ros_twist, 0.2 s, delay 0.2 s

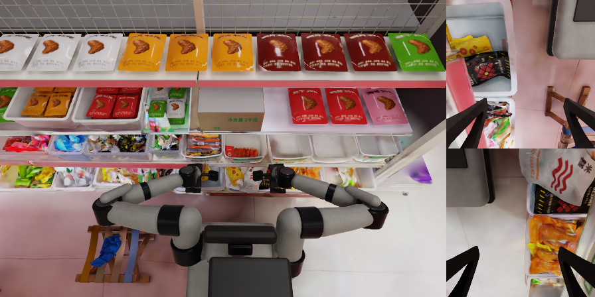R 312 -185 478, 2 -2 -100, 100 0 2, 89. L 309 186 474, 1 0 -100, -100 0 -1, 89. Camera -106 33 1592, 47 2 -88, 2 -100 -1

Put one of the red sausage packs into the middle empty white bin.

right_twist: {linear: {x: 0.084, y: 0.135, z: 0.157}, angular: {x: 0.12, y: 0.25, z: -0.16}}
right_gripper: {position: 0.061}
left_twist: {linear: {x: 0.000, y: 0.000, z: 0.000}, angular: {x: 0.00, y: 0.00, z: 0.00}}
left_gripper: {position: 0.089}
